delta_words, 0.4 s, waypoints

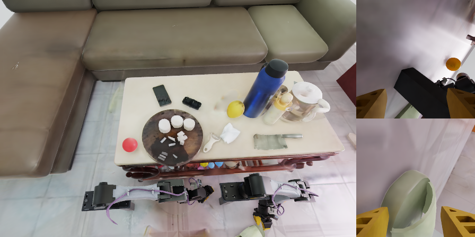R 516 1250 -15, -8 51 -85, 25 -82 -52, 47. L 205 1219 166, 78 61 16, 49 -74 46, 55. Camera 1290, 0 85 53, 100 0 0

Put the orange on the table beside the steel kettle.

R left 1 up 9 away 25 tipnear 1 cw 1 open 1 L right 0 open 1
